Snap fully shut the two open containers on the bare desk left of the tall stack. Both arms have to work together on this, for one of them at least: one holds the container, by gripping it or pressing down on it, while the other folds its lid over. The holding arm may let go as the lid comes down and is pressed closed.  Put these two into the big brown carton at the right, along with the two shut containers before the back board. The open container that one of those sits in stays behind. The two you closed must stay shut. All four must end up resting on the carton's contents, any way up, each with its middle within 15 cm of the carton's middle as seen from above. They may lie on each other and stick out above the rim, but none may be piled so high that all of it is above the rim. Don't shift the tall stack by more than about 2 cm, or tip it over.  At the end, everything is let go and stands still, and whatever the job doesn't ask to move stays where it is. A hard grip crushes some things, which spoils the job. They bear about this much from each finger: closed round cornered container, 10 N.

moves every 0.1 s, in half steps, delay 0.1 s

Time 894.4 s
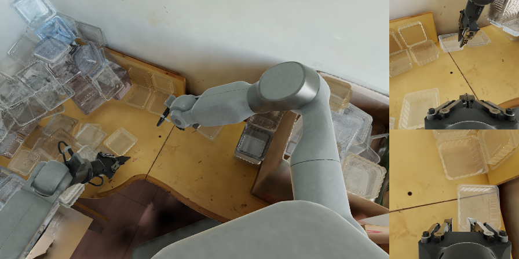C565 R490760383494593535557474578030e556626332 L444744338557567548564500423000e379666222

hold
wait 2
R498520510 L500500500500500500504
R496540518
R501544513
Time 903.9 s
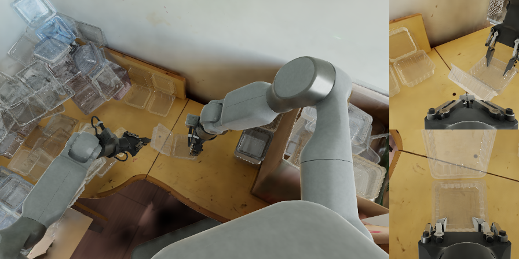C565 R497770357474596503514501599053e563620331 L462753359561568541556500417000e395677248

R500504498 L553458501
R500504498 L561468501
R501504496 L567476501
R501504496 L566480498
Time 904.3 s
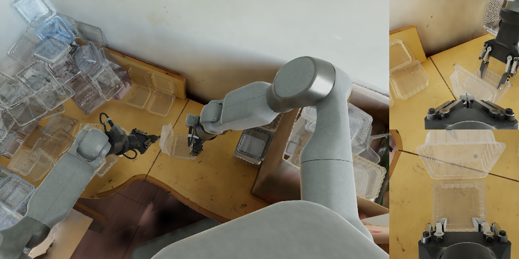C565 R497770357474596503514501599053e563620331 L474747359561568542556500417000e397678248

R500504498 L563494493
R500504498 L565506494
R501504496 L566512490
R501504496 L551516491
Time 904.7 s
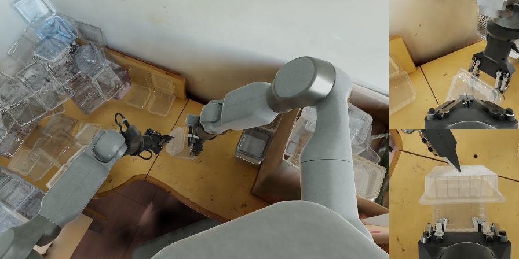C565 R497770357474596503514501599053e564619331 L486748358562567541556500417000e400681250

R513476495500500498500 L534516495
R526448493501500496500 L528514496
R520450502 L517510498
R532458503499500494500 L517514498
